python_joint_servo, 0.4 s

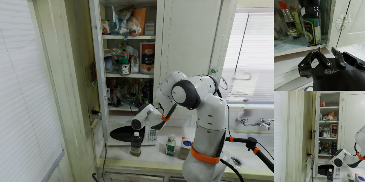R joints 0 4 0 -137 -111 125 -35, 602 -157 364, 59 -76 -27, -79 -61 -4, 51. Camera -240 526 978, 77 -52 -37, -55 -83 0
arm.servo_j([0.001, 0.078, 0.002, -2.383, -1.938, 2.177, -0.615])
arm.gripper.move(0.051)

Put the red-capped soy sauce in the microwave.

arm.servo_j([0.061, 0.144, 0.053, -2.212, -1.867, 2.064, -0.748])
arm.gripper.move(0.052)
